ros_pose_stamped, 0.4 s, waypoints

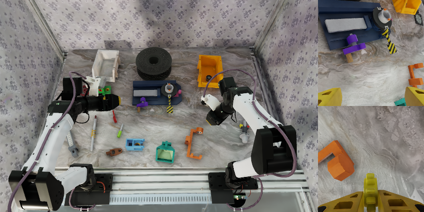R 251 -233 90, 7 26 -96, 68 -72 -14, 10. L 284 186 213, 47 -64 -61, -33 -77 55, 53. Camera -161 -6 947, 49 1 -87, -1 -100 -1
right_pose: {position: {x: 0.2506, y: -0.2332, z: 0.0896}, orientation: {x: -0.924, y: -0.358, z: -0.081, w: 0.108}}
right_gripper: {position: 0.0104}
left_pose: {position: {x: 0.2837, y: 0.1865, z: 0.2135}, orientation: {x: 0.893, y: -0.075, z: 0.293, w: 0.333}}
left_gripper: {position: 0.0535}

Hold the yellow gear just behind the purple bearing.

right_pose: {position: {x: 0.2461, y: -0.1678, z: 0.1422}, orientation: {x: -0.863, y: -0.382, z: -0.192, w: 0.270}}
right_gripper: {position: 0.0000}
left_pose: {position: {x: 0.2639, y: 0.1448, z: 0.2265}, orientation: {x: 0.876, y: -0.014, z: 0.143, w: 0.459}}
left_gripper: {position: 0.0531}
